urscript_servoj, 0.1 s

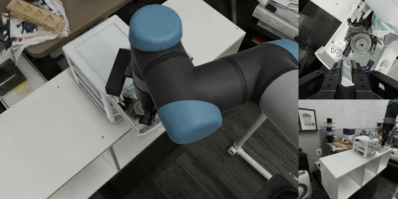R joints -200 -85 107 -112 -90 -55, 517 -46 181, 0 0 -100, 57 -82 0, 14. Camera 316 141 785, 34 -30 -89, -65 -76 1
servoj([-3.4910, -1.4850, 1.8602, -1.9487, -1.5710, -0.9614])
rq_move(212)

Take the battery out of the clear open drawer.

servoj([-3.4828, -1.4731, 1.8777, -1.9778, -1.5722, -0.6931])
rq_move(195)
